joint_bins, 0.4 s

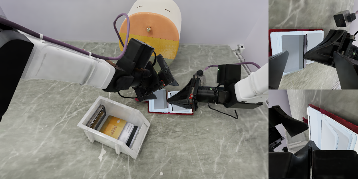R joints -2 119 47 26 -61 42, 362 -161 27, 38 86 -35, -5 -36 -93, 1. L joints -45 125 82 7 5 -61, 380 -131 62, 52 -62 -59, 1 -68 73, 91. Camera -14 -20 501, 66 -1 -75, 1 -100 3

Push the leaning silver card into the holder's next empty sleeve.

128 129 127 129 129 129 0 134 119 120 128 128 128 254
